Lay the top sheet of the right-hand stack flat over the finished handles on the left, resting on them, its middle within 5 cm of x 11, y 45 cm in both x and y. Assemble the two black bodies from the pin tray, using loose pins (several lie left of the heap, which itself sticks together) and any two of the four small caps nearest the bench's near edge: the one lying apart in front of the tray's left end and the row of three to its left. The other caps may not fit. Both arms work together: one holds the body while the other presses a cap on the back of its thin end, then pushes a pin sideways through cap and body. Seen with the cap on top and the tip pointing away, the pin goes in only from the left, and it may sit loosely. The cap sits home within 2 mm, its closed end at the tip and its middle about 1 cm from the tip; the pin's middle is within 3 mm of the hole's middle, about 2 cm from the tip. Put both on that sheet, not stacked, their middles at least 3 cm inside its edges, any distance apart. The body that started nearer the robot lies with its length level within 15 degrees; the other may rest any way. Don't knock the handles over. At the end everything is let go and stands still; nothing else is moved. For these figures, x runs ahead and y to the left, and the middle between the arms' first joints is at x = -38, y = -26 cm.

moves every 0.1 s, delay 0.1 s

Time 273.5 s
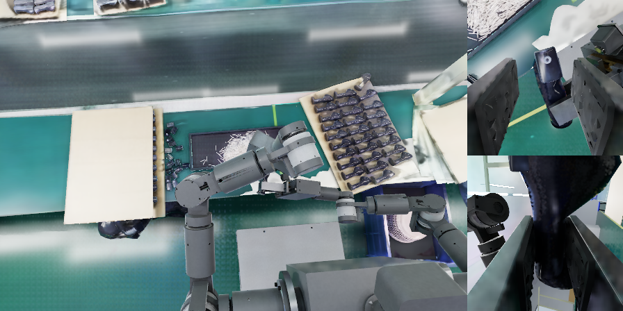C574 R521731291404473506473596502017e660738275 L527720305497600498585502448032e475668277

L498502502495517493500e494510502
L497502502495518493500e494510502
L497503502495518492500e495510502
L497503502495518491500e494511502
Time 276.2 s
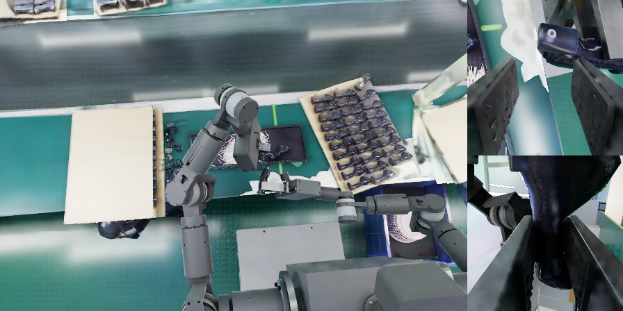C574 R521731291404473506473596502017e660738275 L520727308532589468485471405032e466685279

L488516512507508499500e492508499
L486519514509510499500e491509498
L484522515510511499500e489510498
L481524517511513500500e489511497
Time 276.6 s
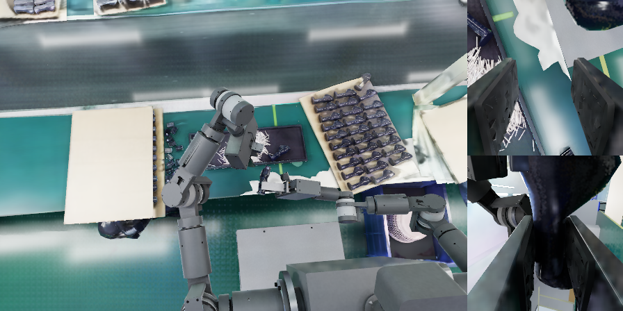C574 R521731291404473506473596502017e660738275 L515734313530592474472483406032e463688279

L478526518511515501500e489512497
L476527517511516501500e488512496
L474528517512517502500e486513495
L473528517512519503500e487514494
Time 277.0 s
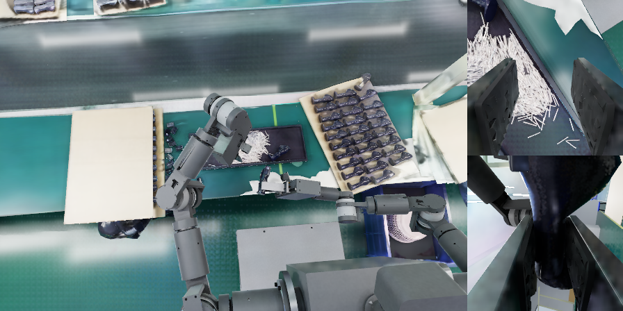C574 R521731291404473506473596502017e660738275 L506745321525596484450499414032e458693277

L472528516511520504500e488514494
L471527515511520504500e487513493
L471526514510521505500e486513493
L471526512509521506500e488512493
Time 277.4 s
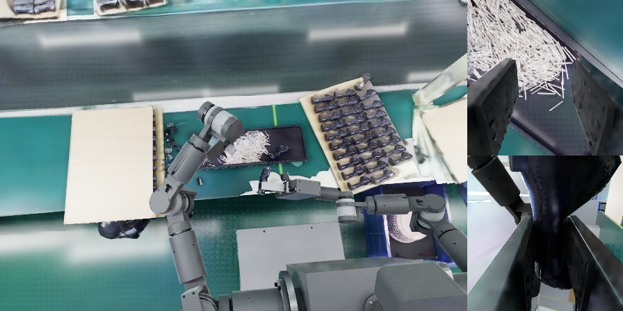C574 R521731291404473506473596502017e660738275 L494756328516599495425509434032e452699275

L473524511509520506500e488512492
L473522509508520506500e488511492
L475520508506519506500e490510493
L478518507505518506500e492509494
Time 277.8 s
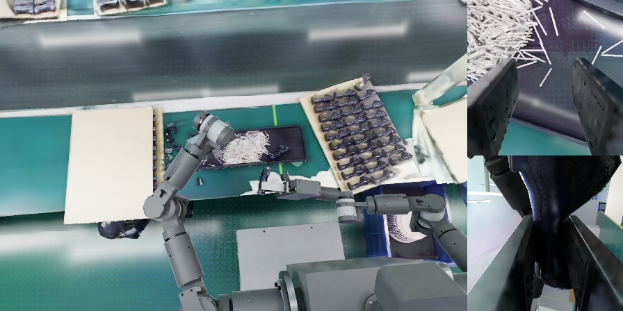C574 R521731291404473506473596502017e660738275 L483766333507600504408508462032e447703271

L481515505504516506500e492508494
L484512504504513505500e493506494
L487510503503511504500e494505495
L490507502502508503500e496504497
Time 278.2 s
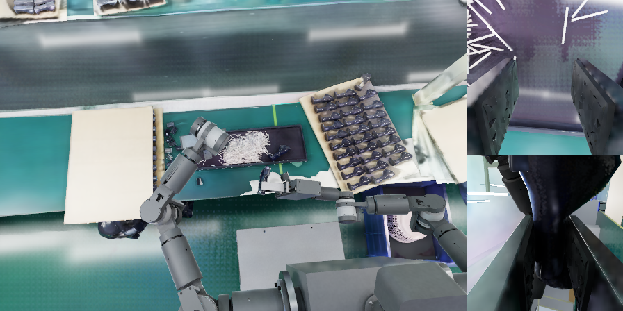C574 R521731291404473506473596502017e660738275 L475772335501600509401502485032e444706269

L494504501501504502500e498502498
L498502500e500501500
hold
hold
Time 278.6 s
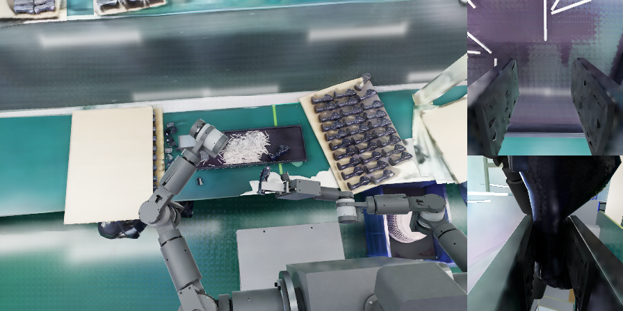C574 R521731291404473506473596502017e660738275 L473774335499599510400500490032e443707268

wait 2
L500502499500500500493
L500503498500500500493
L500503498500499500486
L500503499500499500486
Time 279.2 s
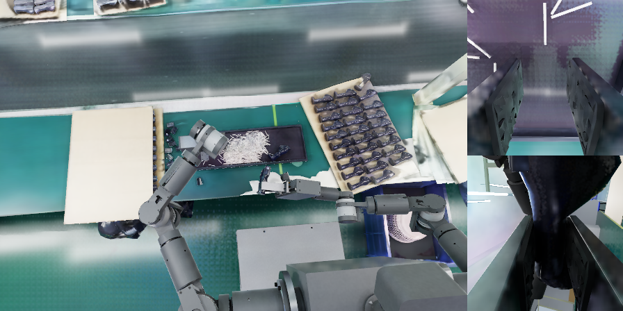C574 R521731291404473506473596502017e660738275 L473774335499599510400500490022e443708268

L500503499500500500492
L500502498
L500502498
L500502499
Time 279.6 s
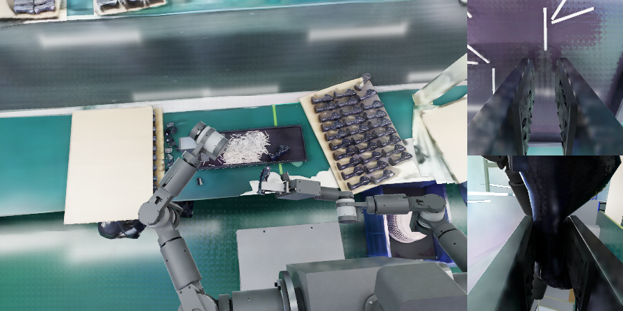C574 R521731291404473506473596502017e660738275 L473776334499599510400500490012e443708268

L500502499
L500502499
L500502499
L500503500
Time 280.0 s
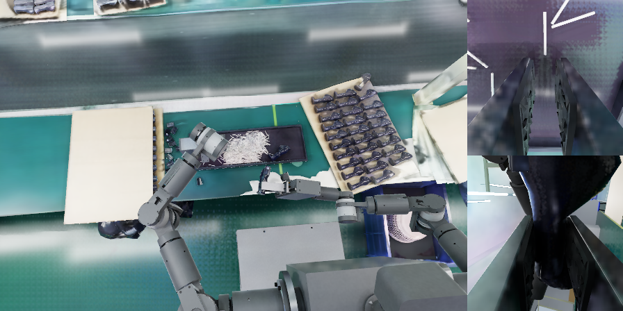C574 R521731291404473506473596502017e660738275 L473776334499599510400500490011e443709267

L500503500
L500502499
L500502499
L500502499
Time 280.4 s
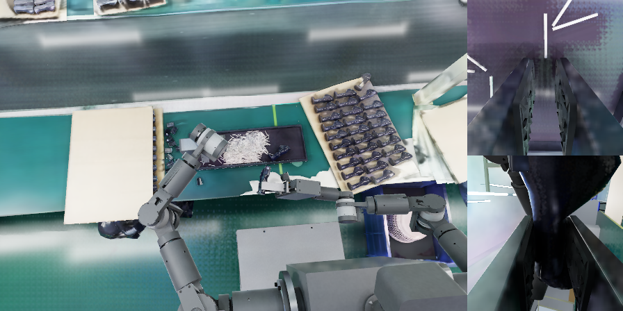C574 R521731291404473506473596502017e660738275 L473777334499599510400500490011e442710267

hold
hold
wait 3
L500502500500499500500
L499502500
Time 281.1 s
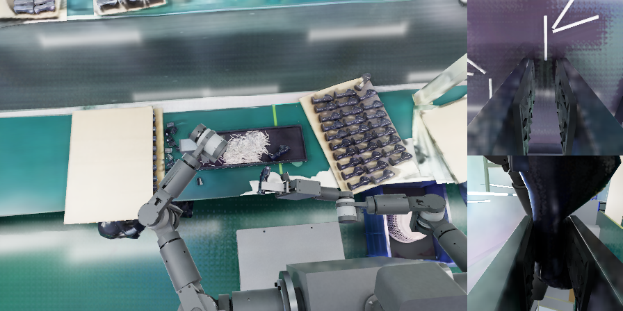C574 R521731291404473506473596502017e660738275 L473778334499599510401500490011e442710267

hold
L500501500
L500502500
L500503500
L500503500
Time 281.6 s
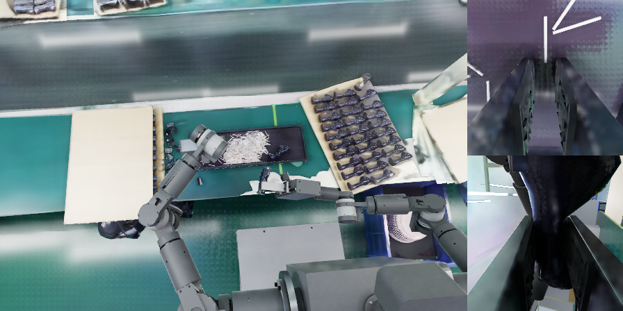C574 R521731291404473506473596502017e660738275 L473779333499599510401500489011e442710267

L500503500
L500502500
L500502500
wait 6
L500501500500500500489
L500501500500500500489
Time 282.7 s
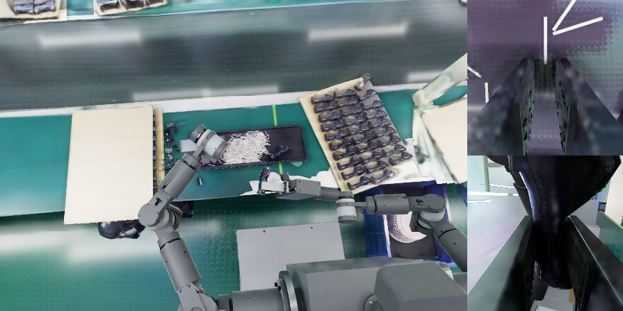C574 R521731291404473506473596502017e660738275 L473779334498599511401500489006e442710267

L499501499
hold
hold
L500497503
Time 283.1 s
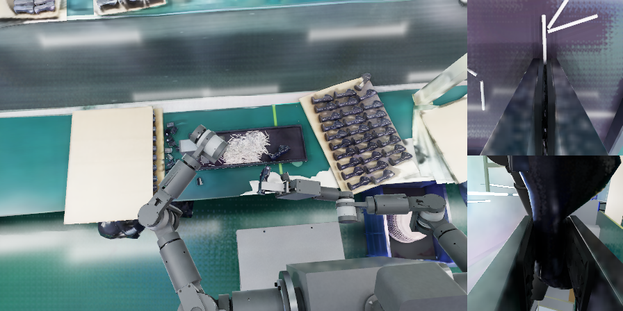C574 R521731291404473506473596502017e660738275 L473779334498599511401499489000e442710267

L500495505
L500491504
L500489502
L500487501
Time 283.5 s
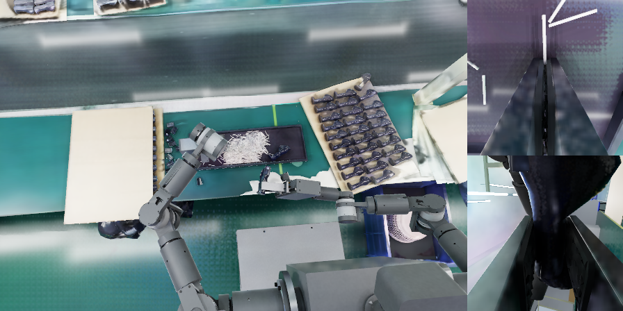C574 R521731291404473506473596502017e660738275 L473778334498599510401499489000e443709267

L500486500
L500492501
L500498501
hold
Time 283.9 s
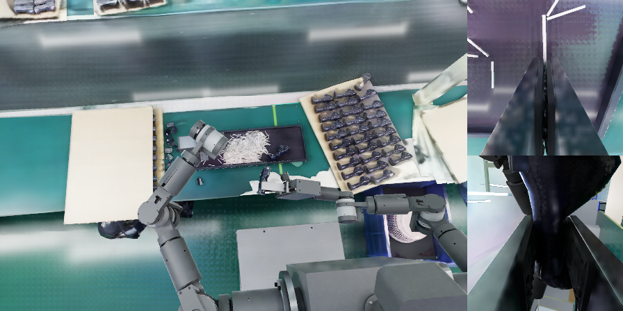C574 R521731291404473506473596502017e660738275 L472773335498599510401499489000e443707268

hold
L502498499500499499500e500499501
L508493497498495498500e503495503
L517486494496491496500e507489507
L525478492494488494500e509483509
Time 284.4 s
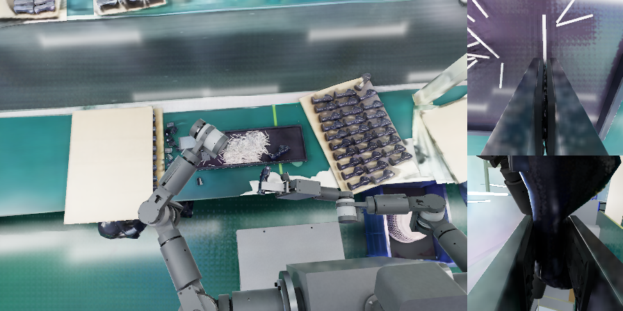C574 R521731291404473506473596502017e660738275 L475771334500600508401502483000e444706269

L530472489493485494500e512479511
L534466486492483494500e514476511
L536461482490483494500e515473511
L536458479489483495500e517470510
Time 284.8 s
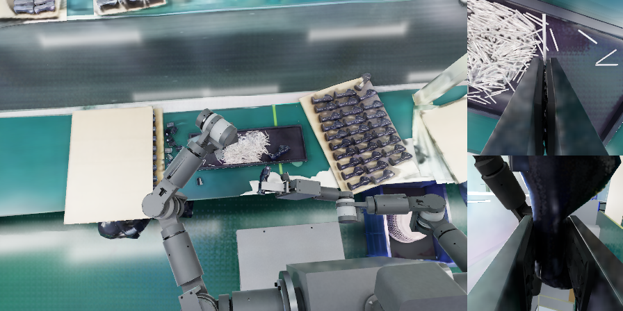C574 R521731291404473506473596502017e660738275 L488759328509600497409507460000e449697273

L535457477489483497500e517469508
L533457476489484498500e517470506
L530458476490486499500e516472504
L525462477491488500500e515475502
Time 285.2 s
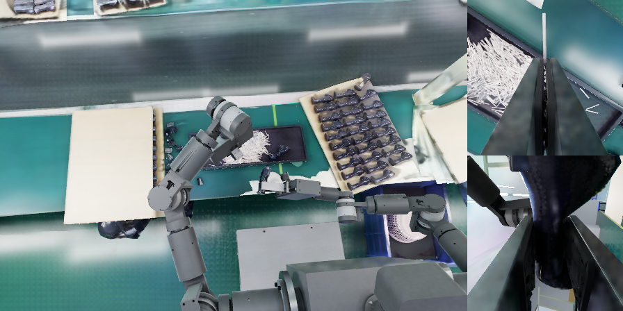C574 R521731291404473506473596502017e660738275 L502741318515598484422502437000e456685276

L520469480492491501500e512479501
L514477485494493501500e509484500
L508486491497496500500e504491500
L503495497e501497500
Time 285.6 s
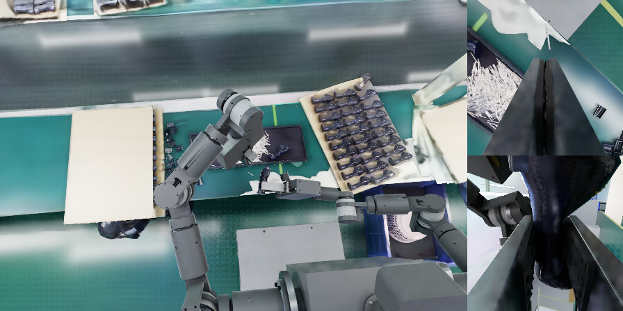C574 R521731291404473506473596502017e660738275 L510730310517596476431494428000e461677277

hold
hold
hold
hold
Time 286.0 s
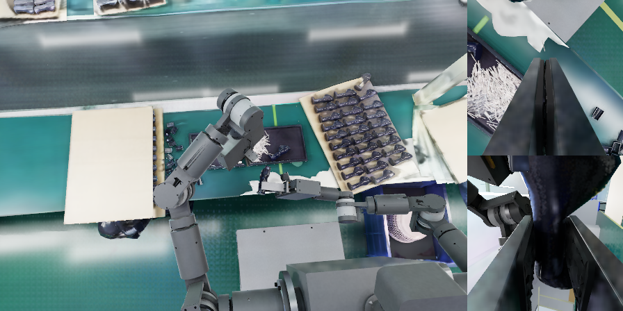C574 R521731291404473506473596502017e660738275 L510729310517595476432494427000e461676277

L501499500501499501500e501498500
L505496499502497504500e504493500
L510493498504495508500e510486499
L514492497506493511500e513481499
L516491496508491512500e516477497
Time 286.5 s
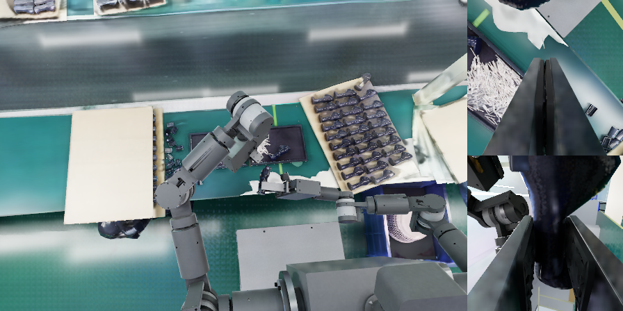C574 R521731291404473506473596502017e660738275 L513727309510597480437491423000e463672276

L516491495509489513500e517474495
L514492493510488514500e519473494
L512494492511488514500e519473492
L508496492512488512500e518475491
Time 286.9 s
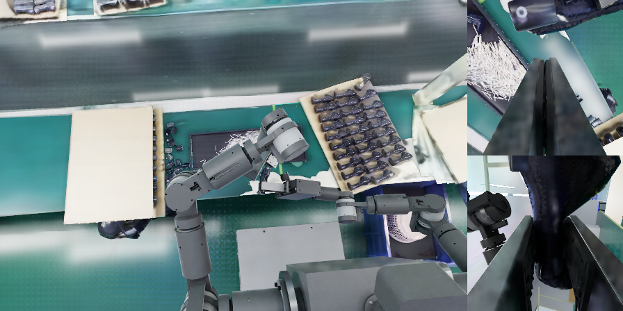C574 R521731291404473506473596502017e660738275 L519724307493600494453491412000e471662274

L505497493511488511500e516478491
L502498494509490509500e515482492
L501499495508493507500e511486493
L500500497505495504500e506491495
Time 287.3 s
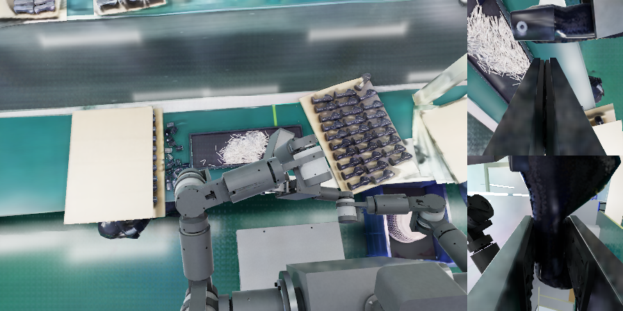C574 R521731291404473506473596502017e660738275 L521723304478597506469499405000e477653271

Le502497498
hold
hold
hold
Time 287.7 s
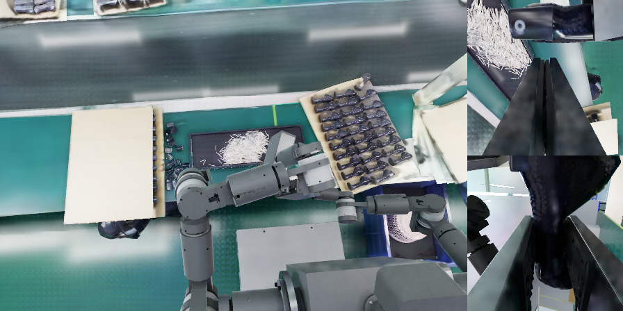C574 R521731291404473506473596502017e660738275 L521723303475597508472501404000e478652270

hold
L495498501500500500515
L491496502500500500515
L491495503500500500506
L492496502
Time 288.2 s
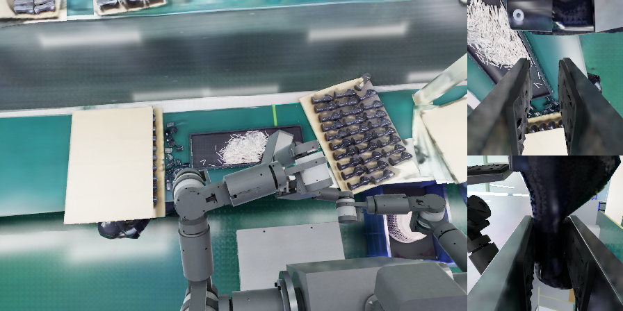C574 R521731291404473506473596502017e660738275 L519722303476597508472501404015e477651270

L493497502500500500515
L493497502500500500515
L494497502500500500505
L494497501
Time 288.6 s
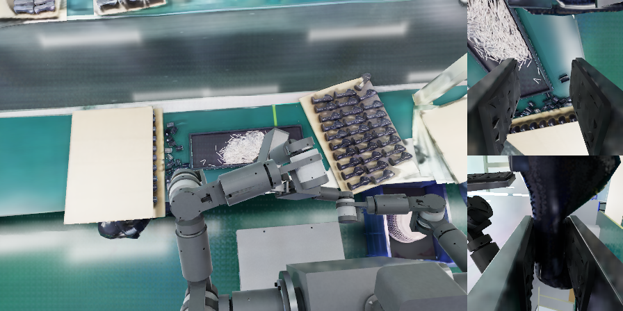C574 R521731291404473506473596502017e660738275 L516721304476597508472501404030e474651270

L495498501
L495498501
L496498501
L497498501500500500515
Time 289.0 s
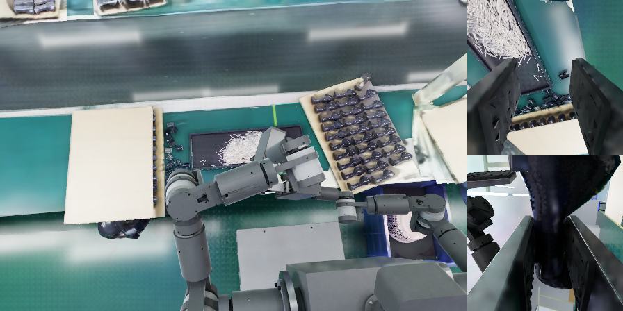C574 R521731291404473506473596502017e660738275 L514720305476597508472501404030e473651269

L497498501500500500515
L497499501
L497499501
L497499500
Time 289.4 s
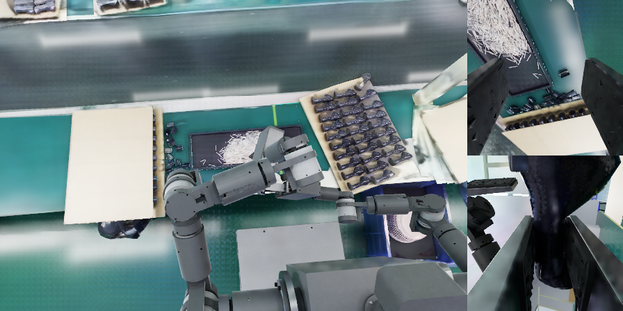C574 R521731291404473506473596502017e660738275 L512719305476597508472501404045e472651269

L497499500
L498499501
L498499501
L498499500
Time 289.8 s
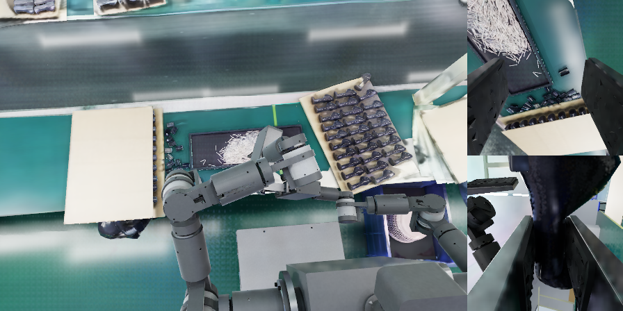C574 R521731291404473506473596502017e660738275 L511719305476597508472501404045e471651269

L498499500
L498499501
L497499501
L497499501
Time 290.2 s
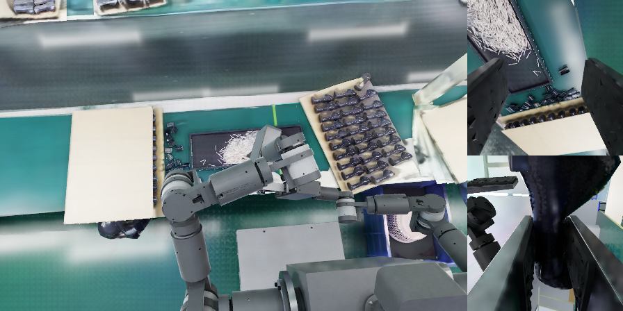C574 R521731291404473506473596502017e660738275 L511718306476597508472501404045e471651269

L498498500
L498499500
hold
hold
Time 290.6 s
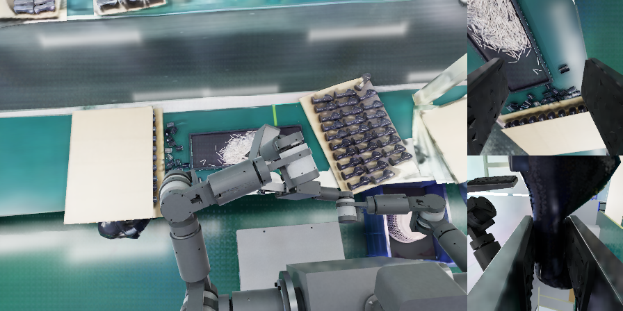C574 R521731291404473506473596502017e660738275 L510718306476597508472501404045e470651269

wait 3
L501502505500501498500e498503502
L504510516500503495500e495513507
L506521531500504491500e492527513
L503532544500504488500e488540517
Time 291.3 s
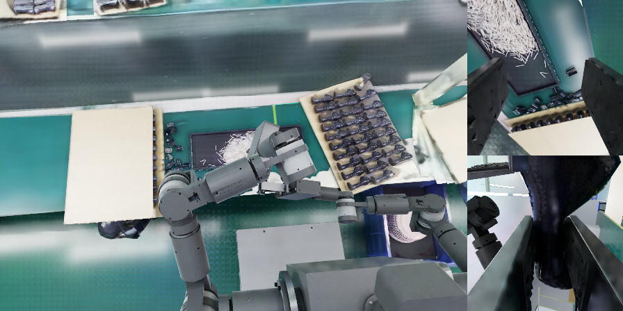C574 R521731291404473506473596502017e660738275 L511720311481598509469503405045e468655271

L495543552500504487500e485549517
L484555555500503488500e484556514
L470565551501502491500e484560509
L458572542501501495500e484560504
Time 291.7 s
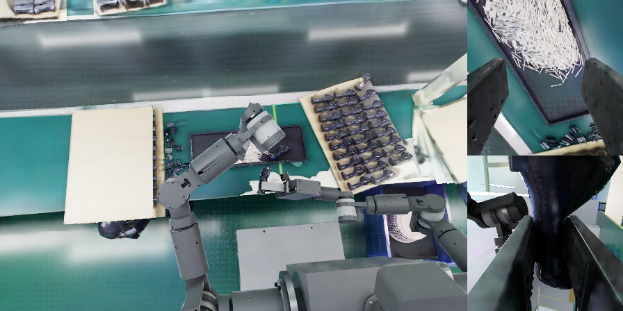C574 R521731291404473506473596502017e660738275 L507739333499599511463510407045e463675277

L451574531e486555499
L450569518499500501500e489547495
L457555507e492536494
L473534502499499501500e495522496
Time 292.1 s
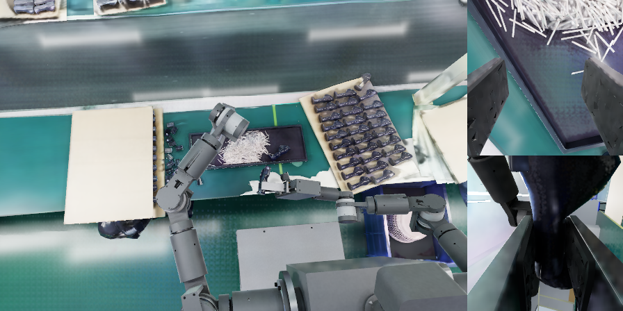C574 R521731291404473506473596502017e660738275 L487768345501599511462510408045e457696277

L490514500e500508499
L498504499
hold
hold
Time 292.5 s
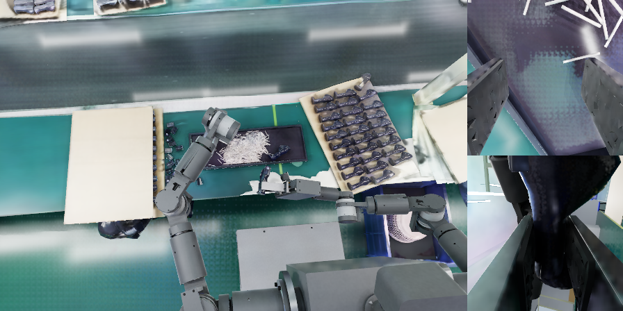C574 R521731291404473506473596502017e660738275 L483775344501600509463509408045e456701275

hold
L501500501500518502471
L500500501500536504471
L500499500500540504490
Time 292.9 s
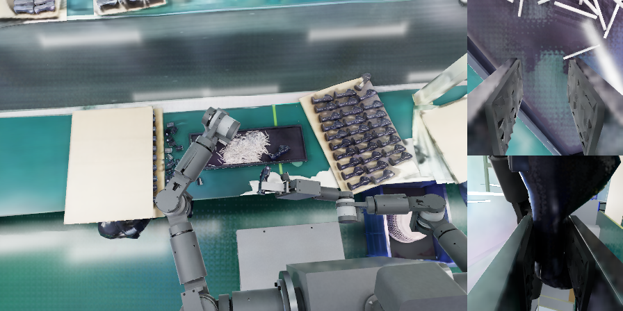C574 R521731291404473506473596502017e660738275 L482775345501600510445508417023e456701275

L500500500500540504500
L500500500501539504500
L500500500501539504500
L499500500500540505500
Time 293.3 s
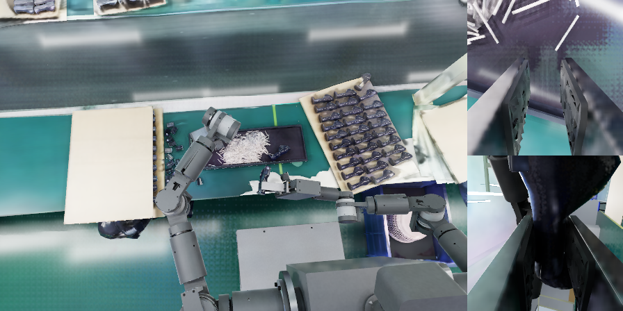C574 R521731291404473506473596502017e660738275 L483775345501600510407504465017e456700276

L500500500500539505500
L500500500500521502500
L500500500500504500500
hold
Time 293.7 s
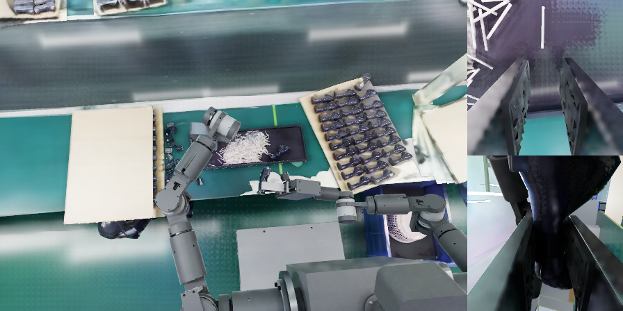C574 R521731291404473506473596502017e660738275 L483775345500600510400500506017e456700276

hold
L500502500500501500494
L500503500500501500494
L501503499
L501503499
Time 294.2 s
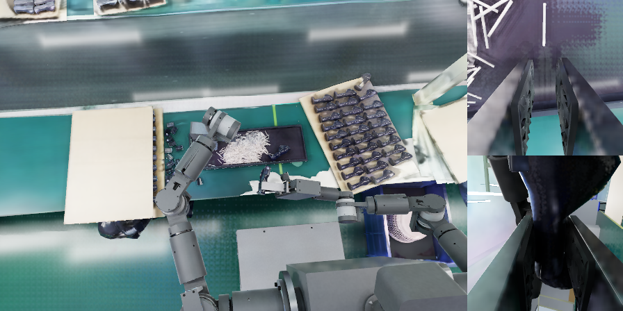C574 R521731291404473506473596502017e660738275 L483775345501599510400500507012e456700276

L500503500500501500500
L500503500
L501503500500501500500
L500502500
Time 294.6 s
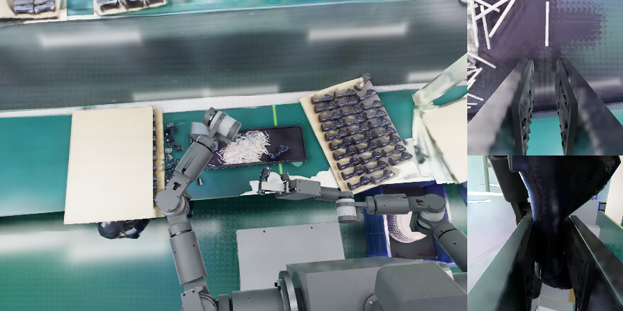C574 R521731291404473506473596502017e660738275 L484775345501599510400500508012e456700276

L500502499
L500502499
L500503499
L500503499
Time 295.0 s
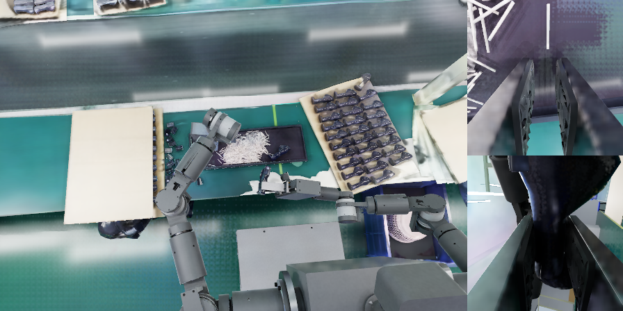C574 R521731291404473506473596502017e660738275 L484776345501599510400500509012e456701275

L500502499
L500502499
L500503499
L499503499
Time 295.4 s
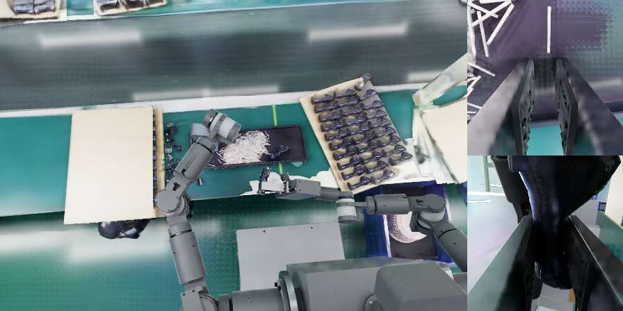C574 R521731291404473506473596502017e660738275 L484777345501599510400500509012e456701275

L500501500
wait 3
L499501499
L499501498
L499501498
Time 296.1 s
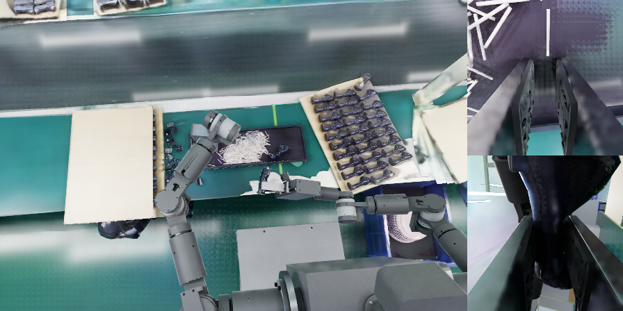C574 R521731291404473506473596502017e660738275 L484778344501599510400500509012e455701275

hold
L500501499
L500502499
L500503500
